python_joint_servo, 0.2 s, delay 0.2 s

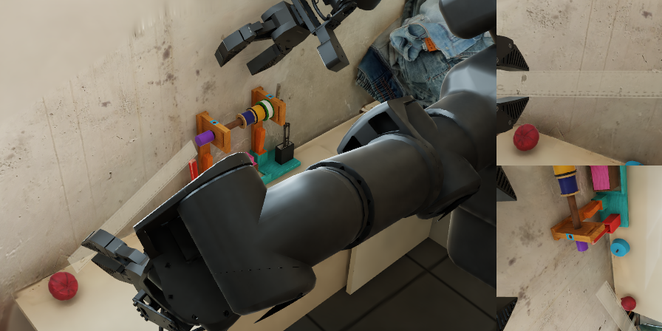R joints -87 -34 81 -105 32 -10 58, 523 107 306, 52 53 -67, -17 83 53, 108. L joints -32 114 -82 -133 20 17 48, 394 489 171, 96 18 -23, -18 -23 -96, 33. Camera -318 775 904, 60 -51 -61, -65 -76 0
right.servo_j([-1.527, -0.585, 1.406, -1.834, 0.560, -0.172, 1.006])
right.gripper.move(0.108)
left.servo_j([-0.560, 1.997, -1.423, -2.319, 0.352, 0.293, 0.842])
left.gripper.move(0.033)

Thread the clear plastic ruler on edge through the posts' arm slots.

right.servo_j([-1.527, -0.584, 1.406, -1.834, 0.560, -0.172, 1.006])
left.servo_j([-0.536, 1.826, -1.363, -2.187, 0.151, 0.365, 0.882])
left.gripper.move(0.026)
